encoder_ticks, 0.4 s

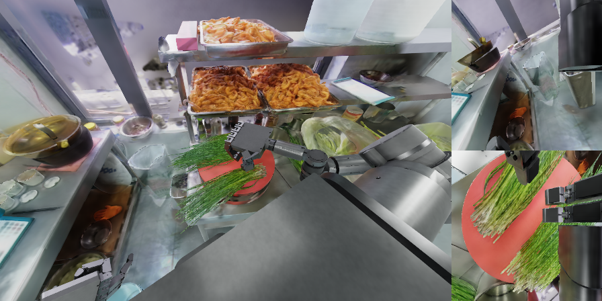R joints 107 -42 29 116 -47 -35 -102, 348 -316 241, -2 -11 -99, -95 33 -2, 37, tips -108 -48 144, -115 -85 145, -94 -104 147, -52 -80 41, -35 -101 41. L joints -80 -75 -125 88 -63 -111 6, 337 388 60, 90 24 -36, 25 -97 -3, 168, tips -105 4 160, -204 186 113, -181 211 113, -46 83 41, -28 103 40. Torso joints 16. Base. Head -32 48. Camera 27 -31 776, 57 -36 -74, -53 -85 0
3262,1575,2384,3368,1513,1648,884,37,-108,-48,144,-115,-85,145,-94,-104,147,-52,-80,41,-35,-101,41,1142,1193,627,3047,1329,782,2118,168,-105,4,160,-204,186,113,-181,211,113,-46,83,41,-28,103,40,16,0,0,2048,1686,2594

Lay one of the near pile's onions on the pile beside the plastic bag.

3176,1420,2623,3112,1288,1976,1043,29,-108,-50,143,-111,-80,143,-89,-99,144,-52,-80,40,-35,-101,40,1143,1193,627,3047,1329,782,2117,168,-105,4,160,-203,186,113,-181,210,114,-46,83,41,-29,103,40,16,0,0,2048,1686,2594
